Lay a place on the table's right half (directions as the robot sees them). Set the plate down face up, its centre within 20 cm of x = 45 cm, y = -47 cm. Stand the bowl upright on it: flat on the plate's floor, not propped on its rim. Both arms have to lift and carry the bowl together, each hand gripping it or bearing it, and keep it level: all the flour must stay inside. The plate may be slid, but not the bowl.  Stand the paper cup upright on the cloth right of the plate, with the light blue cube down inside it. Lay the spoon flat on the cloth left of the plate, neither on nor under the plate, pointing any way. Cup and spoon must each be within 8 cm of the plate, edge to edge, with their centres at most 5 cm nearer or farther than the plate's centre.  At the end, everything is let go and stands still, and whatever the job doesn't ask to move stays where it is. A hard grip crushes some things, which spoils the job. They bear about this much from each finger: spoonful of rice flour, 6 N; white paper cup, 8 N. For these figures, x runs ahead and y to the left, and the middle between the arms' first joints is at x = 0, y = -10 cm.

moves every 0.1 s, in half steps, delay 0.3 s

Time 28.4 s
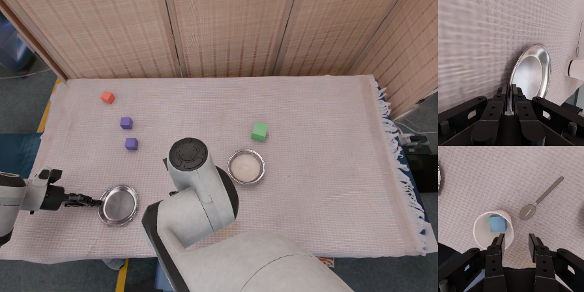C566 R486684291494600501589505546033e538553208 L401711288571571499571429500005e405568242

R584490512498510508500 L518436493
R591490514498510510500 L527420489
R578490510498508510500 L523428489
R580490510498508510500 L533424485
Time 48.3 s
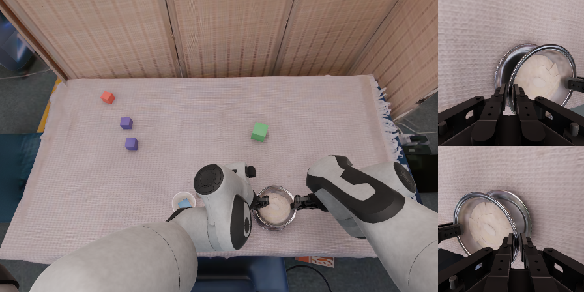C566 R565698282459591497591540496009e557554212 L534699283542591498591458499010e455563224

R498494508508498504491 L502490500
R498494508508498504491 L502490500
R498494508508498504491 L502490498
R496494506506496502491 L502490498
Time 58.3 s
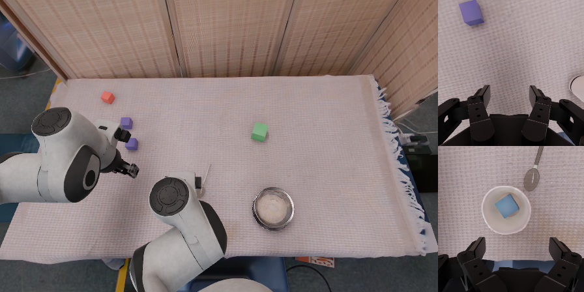C566 R480689275497600503600503498085e534552201 L431682307503600501596497473054e423552210

R482506489494496494500 L469496513496502506500
R484506489494496496500 L471498513496502506500
R488508489494496496500 L477498513498502506500
R494508490494498496500 L481500511
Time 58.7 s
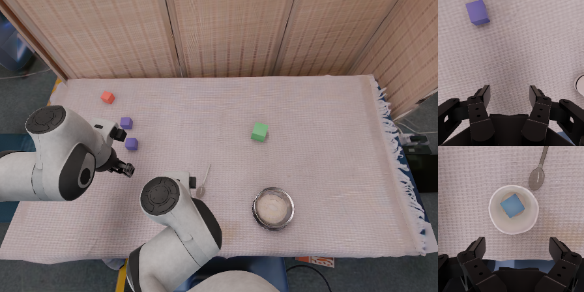C566 R477689275498600503600502498085e534552203 L427681307502600501596498472054e422552210

R496508490494498496500 L485500511
R499508488494496496500 L488500509
R499508488494496496500 L488500509
R498506490494498496500 L488500509
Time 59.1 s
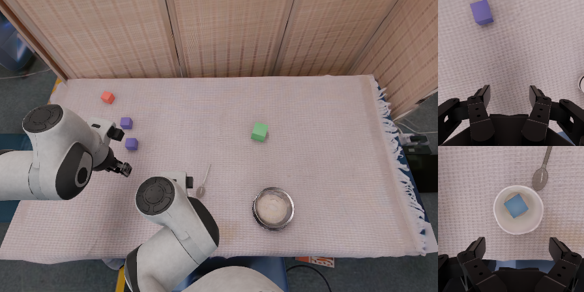C566 R476689275498600503600502498085e534552205 L426681308502600501596499472054e422552210

R498504494 L490500510
L494502508
L498502506
hold
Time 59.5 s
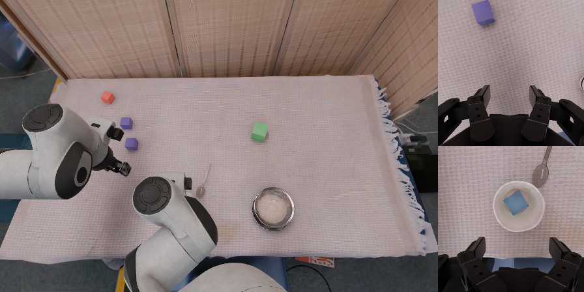C566 R475690274500600500600500499085e535552206 L425681308501600501596500471054e422552210

hold
hold
hold
L502498498
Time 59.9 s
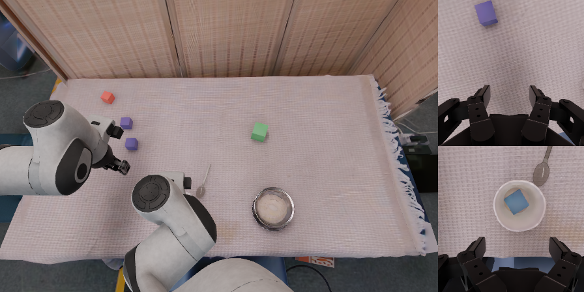C566 R475690274500600499600500499085e535553207 L424681309500600500596500471054e422552212

L502498498
L502498498
L502498498
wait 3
R502518502
R502538502
R500556504
R496570506
R489560520498500510500
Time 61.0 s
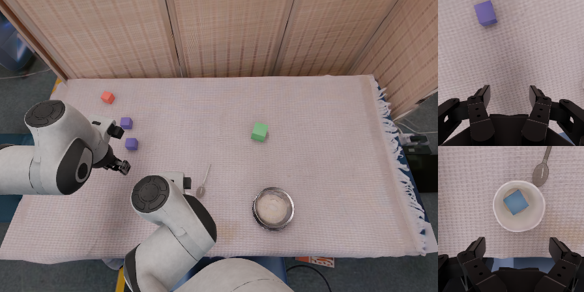C566 R475690274501600500600499499085e535553207 L424681309500600500596500471054e423552212

R485546529496500510500
R480528541498500510500
R478516549500500508500
R478510551500500506500
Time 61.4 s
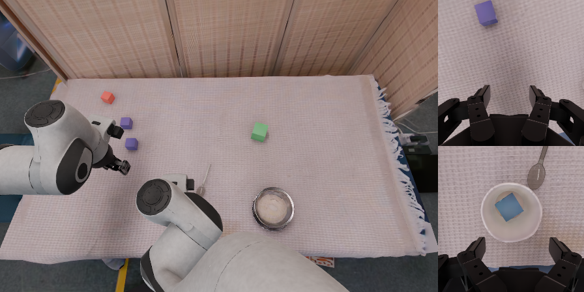C566 R478697275504600501600496499085e538555216 L424681309500600500596500471054e423552212

R480510547
R483510531 L500502496
R485512517 L500502496
R486512505
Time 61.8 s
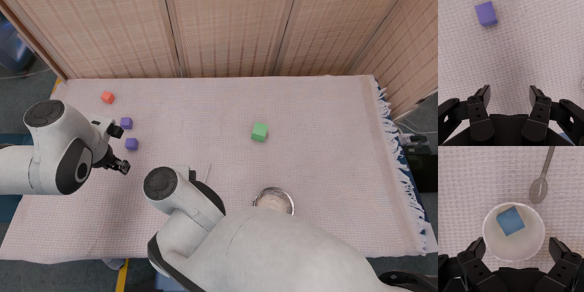C566 R478699282501600501600499499085e540558223 L424681309500600500596500471054e422552212

R488510499
R488508497498498500485
R490508500498498500485
R492506500498498500489
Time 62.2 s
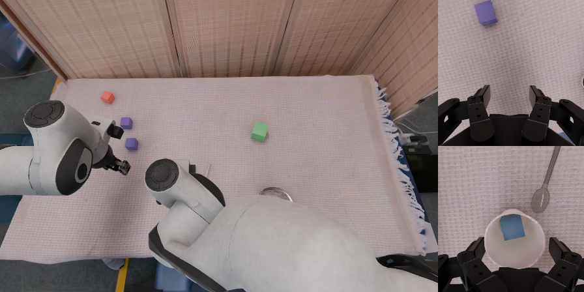C566 R477699286500600501600500498085e541559226 L424681309500600500596500471054e422552212

R494504500
R498504500
hold
hold
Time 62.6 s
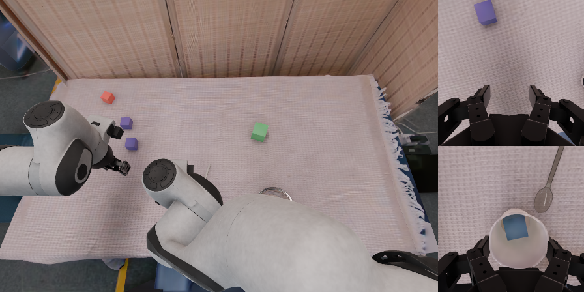C566 R476699286501600500600499499070e540560227 L424681309500600500596500471054e422552211

hold
hold
hold
hold
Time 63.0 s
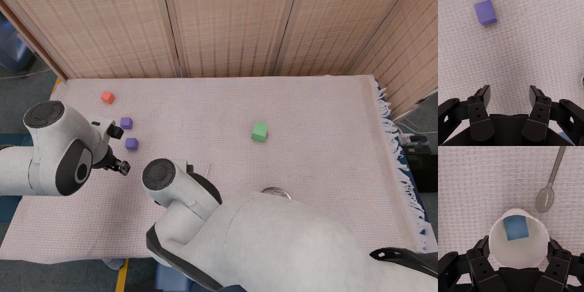C566 R475700286501600500600499499070e540560228 L424681309500600500596500471054e422552211

R500486500
R500472500
R500450500
R500430498
R504436498
R508450496
R512470495
R512482491
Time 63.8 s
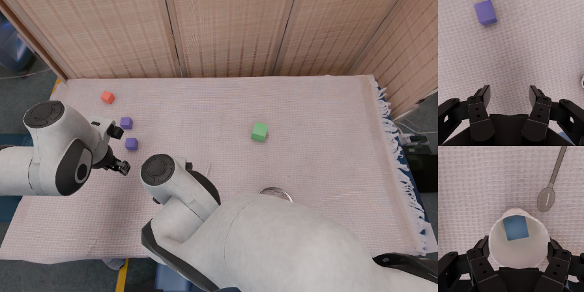C566 R474697286500600498600500499070e540559226 L424681309500600500596500471054e422552211

R512488491
R510490490
R510490490
R508492492
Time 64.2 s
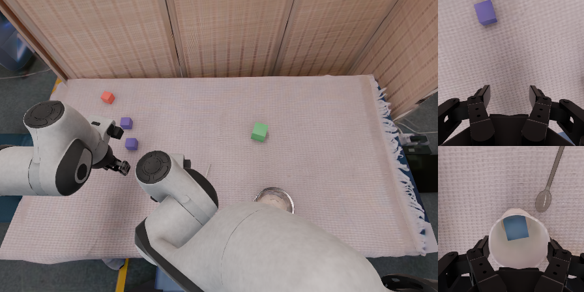C566 R474693287500600500600500499070e539557222 L424681309500600500596500471054e422552211

R506494492
R504498496
hold
hold
